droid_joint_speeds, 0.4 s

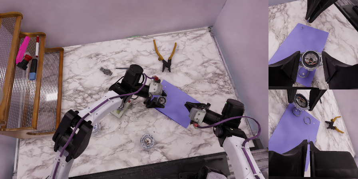R joints -19 70 30 -4 -63 -83, 312 -266 120, 59 74 -33, 72 -31 62, 5. L joints -40 133 99 3 64 27, 341 -162 113, -28 -93 -24, -96 28 1, 49. Camera 74 -24 891, 39 -1 -92, -6 -100 -1

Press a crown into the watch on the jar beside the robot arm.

[0.08, 0.00, -0.01, 0.09, 0.05, 0.08, 1.00, -0.04, 0.23, 0.43, -0.26, 0.03, 0.07, 0.91]
